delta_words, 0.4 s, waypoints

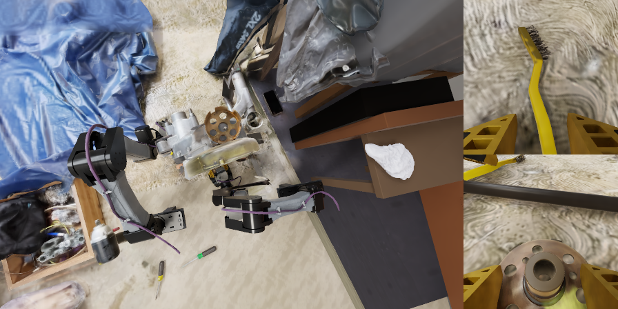R -5 824 1, -42 41 81, 89 0 46, 63. L -233 826 185, 46 70 55, 88 -25 -41, 38. Camera 849, 9 99 9, 100 -9 0

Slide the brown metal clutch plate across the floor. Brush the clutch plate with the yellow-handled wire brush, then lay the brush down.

R close 43 L right 1 down 4 near 1 tipaway 0 close 13
